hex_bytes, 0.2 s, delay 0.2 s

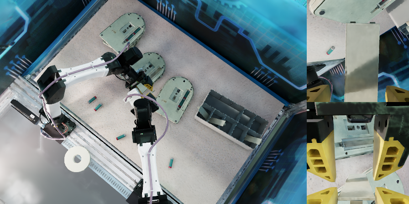R -34 1084 262, 1 65 76, 77 -49 40, 28. L -31 1122 296, 63 54 -56, 78 -47 42, 45. Camera 1281, 0 98 22, 100 0 0

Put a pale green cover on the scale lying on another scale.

800800800800800800C1B8028057FE8008167FA827
